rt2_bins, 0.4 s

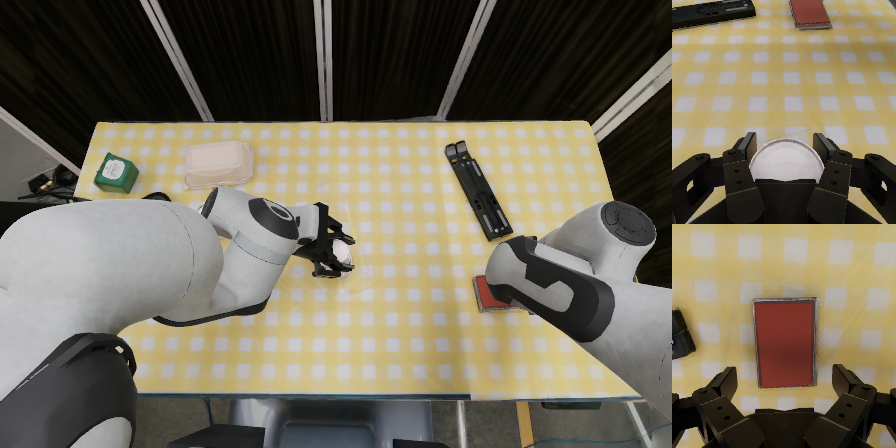R 432 -379 89, -1 0 -100, -99 -14 1, 85. L 472 -21 77, 1 -72 -70, -100 -4 2, 51. Camera 224 -20 867, 37 4 -93, 7 -100 -1

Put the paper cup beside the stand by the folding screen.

0 128 128 128 128 128 128 0 128 128 128 128 128 128 102
